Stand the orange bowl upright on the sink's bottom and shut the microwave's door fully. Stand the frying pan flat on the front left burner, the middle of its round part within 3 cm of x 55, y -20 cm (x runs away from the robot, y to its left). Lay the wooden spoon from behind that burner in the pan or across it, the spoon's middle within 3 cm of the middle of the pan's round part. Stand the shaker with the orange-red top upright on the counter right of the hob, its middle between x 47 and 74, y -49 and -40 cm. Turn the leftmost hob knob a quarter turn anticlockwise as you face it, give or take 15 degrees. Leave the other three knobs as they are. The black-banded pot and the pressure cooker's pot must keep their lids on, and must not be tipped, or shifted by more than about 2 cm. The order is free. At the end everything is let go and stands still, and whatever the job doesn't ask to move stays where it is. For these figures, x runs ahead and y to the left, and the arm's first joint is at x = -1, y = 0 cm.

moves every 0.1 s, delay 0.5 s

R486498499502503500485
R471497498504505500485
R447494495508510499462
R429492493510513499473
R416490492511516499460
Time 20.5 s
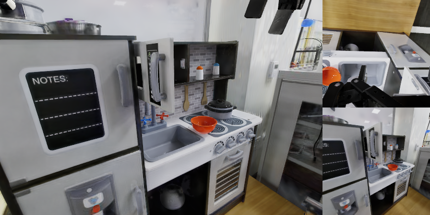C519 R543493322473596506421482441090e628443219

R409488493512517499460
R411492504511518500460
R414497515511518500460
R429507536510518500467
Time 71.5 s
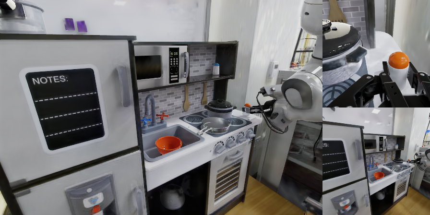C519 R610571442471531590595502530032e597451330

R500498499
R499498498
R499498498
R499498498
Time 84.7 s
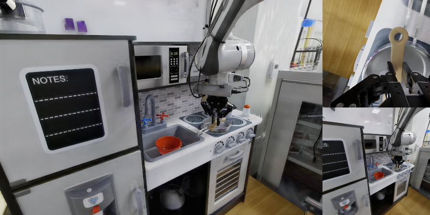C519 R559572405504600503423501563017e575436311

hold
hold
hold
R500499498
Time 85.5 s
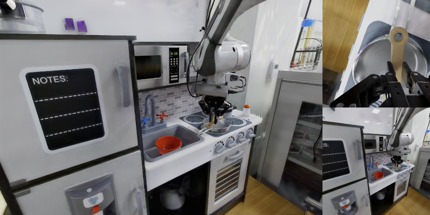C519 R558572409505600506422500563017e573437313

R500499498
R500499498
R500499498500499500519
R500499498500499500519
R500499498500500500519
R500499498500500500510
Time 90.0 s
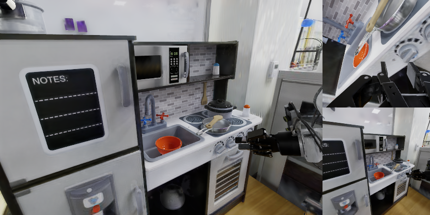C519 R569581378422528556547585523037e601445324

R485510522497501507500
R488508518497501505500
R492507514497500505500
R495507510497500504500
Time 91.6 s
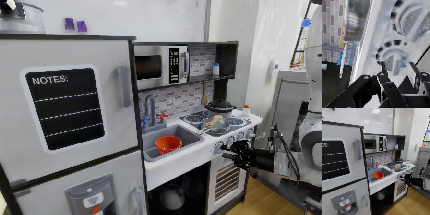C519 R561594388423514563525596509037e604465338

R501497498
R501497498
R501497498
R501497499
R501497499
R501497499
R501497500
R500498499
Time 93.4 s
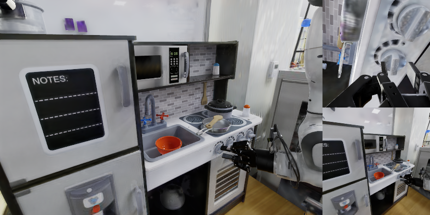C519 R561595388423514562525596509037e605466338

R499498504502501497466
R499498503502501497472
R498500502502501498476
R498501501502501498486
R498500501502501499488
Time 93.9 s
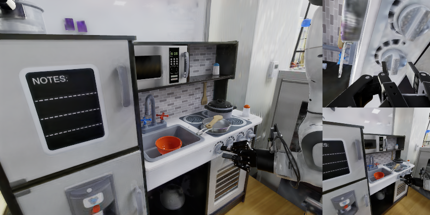C519 R561594388423514562525596509031e605465338

R498500501502501499488
R498500501502501499488
R498500501
R498500501
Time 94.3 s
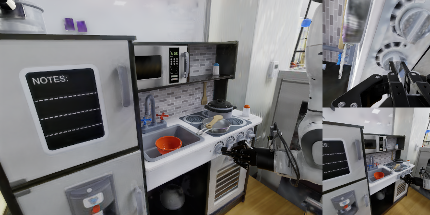C519 R561594389423515562526596509012e605464337

R498500501
R498500501
R498500501502499497490
R498500501505499493490
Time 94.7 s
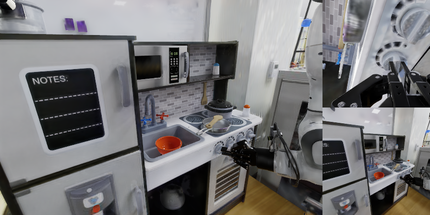C519 R561594389423515562527596510012e604464337

R498500501509499487490
R498500501512498481490
R498501501515497476490
R498501501517497472490
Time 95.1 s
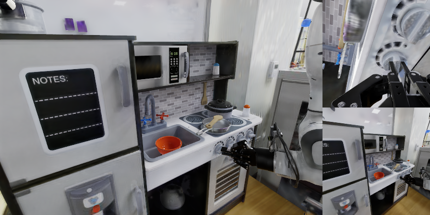C519 R561594389424515563528595511012e604464337

R498501502518496470490
R498501502519496469490
R498501502519496468490
R498501502519496468490
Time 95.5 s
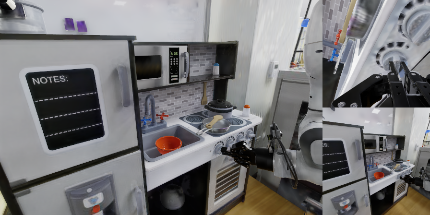C519 R561594389426518565540590520012e602462337

R499501502518495468490
R499501502518495468490
R499502502518495468490
R499502502518495468490
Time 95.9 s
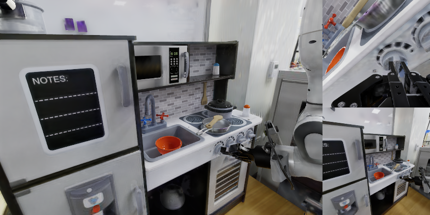C519 R561594389432527568563569535012e596457334

R499502502517495468490
R500502503517494468490
R500502503515494470490
R500502503514495472490
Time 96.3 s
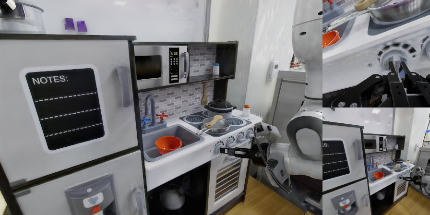C519 R561594389440534572579541546012e591452331

R500502503511496477490e495497496
R500502503509496481490e500498498
R500502503505497487490
R500502503502498493490
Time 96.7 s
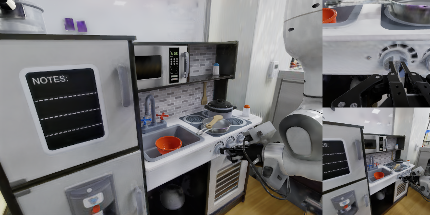C519 R561594389451538578585500553012e584450328

R500502503500498496490
R500502503
R500502503
R500502503
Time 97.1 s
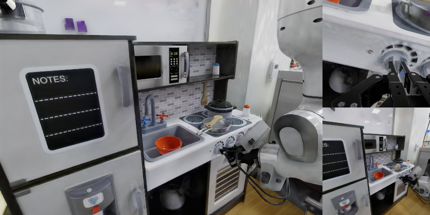C519 R561594388457539582580475554012e581449327

R500502503
R500502503
R500502503
R500502503
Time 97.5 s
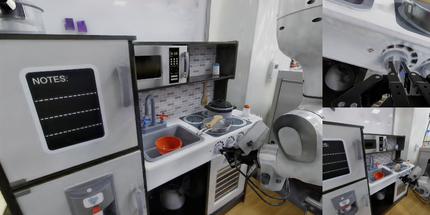C519 R561594388458539582579471554012e581449327

R500502503
R500502503
R500502503
R500502503
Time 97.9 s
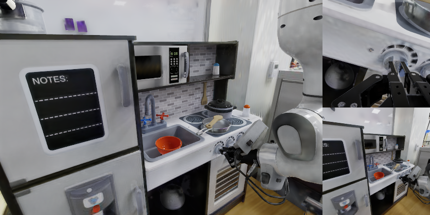C519 R561594388459541582578470555012e581448327

R500502503
R500501502
R500500500
R500500500500500500524
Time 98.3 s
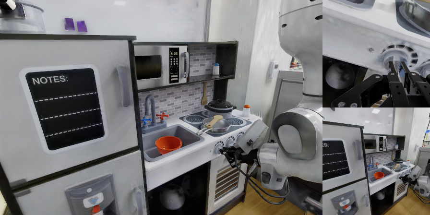C519 R561594388458541581578470555012e582448327

R500500500500500500524
R500500500500500500524e504500501
R501499499500501501513e504500501
R502498499
R503498499
R502499499
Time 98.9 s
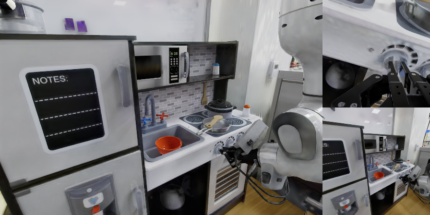C519 R561594388458541581578470555013e582448327

R501499498
R500499498
R500499498
R500499498
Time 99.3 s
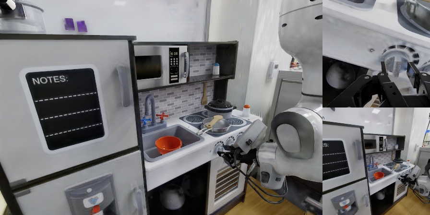C519 R560594389458541581578471556036e583448327

R501499498
R506493490
R511488483
R517473480
R522457481
R526442485e526450447
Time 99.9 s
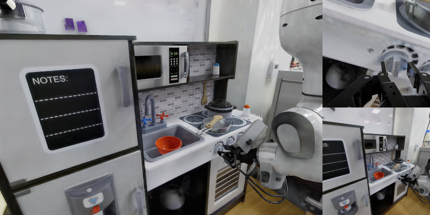C519 R561594389458541581578471555036e583448327

R528433488e528444433
R527435489
R525440490
R515457491
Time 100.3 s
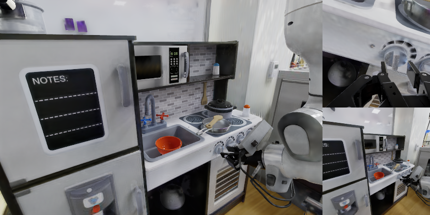C519 R563592385458541581578472555036e585446325

R507473492
R502487494
R500495496
R501499497
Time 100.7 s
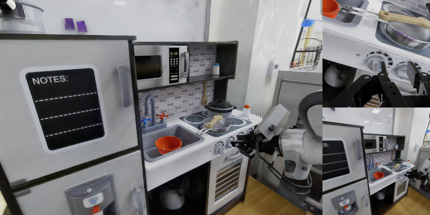C519 R571577382458540581578469555036e591434312

R501499499
R501498500
R500497501
R499497501
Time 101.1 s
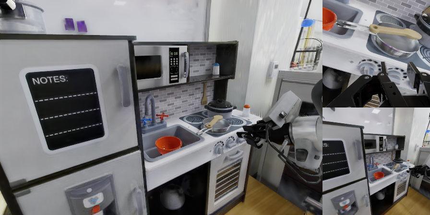C519 R573569381459539582578468554036e593428302

R498498501
R498500500
hold
hold
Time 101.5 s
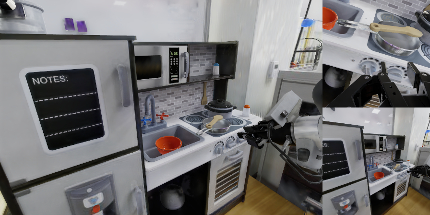C519 R574569380458541581578470555036e593427301

hold
hold
hold
hold
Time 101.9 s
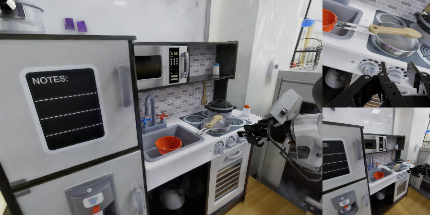C519 R573568380458541581578471555036e593427300

hold
hold
hold
hold
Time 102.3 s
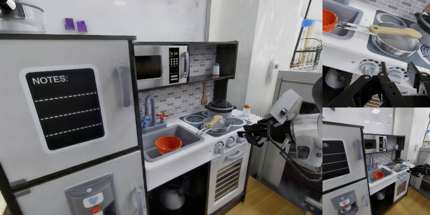C519 R573568380458541581578471555036e593427300

hold
hold
hold
hold
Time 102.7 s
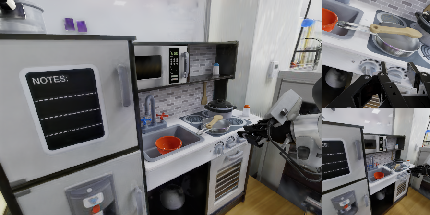C519 R573568380458541581578471555036e593427300

done
